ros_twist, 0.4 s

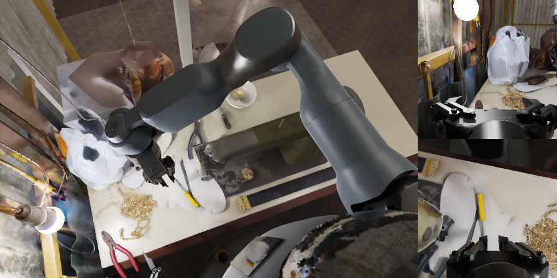R 394 -5 68, -23 -6 -97, 13 99 -9, 18. L 292 221 112, 95 -11 -30, -12 -99 0, 103. Camera 142 62 939, 30 -27 -92, -67 -74 0

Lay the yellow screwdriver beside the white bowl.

right_twist: {linear: {x: -0.058, y: -0.020, z: -0.016}, angular: {x: 0.14, y: 0.19, z: 0.10}}
right_gripper: {position: 0.018}
left_twist: {linear: {x: 0.000, y: 0.000, z: 0.000}, angular: {x: 0.00, y: 0.00, z: 0.00}}
left_gripper: {position: 0.103}
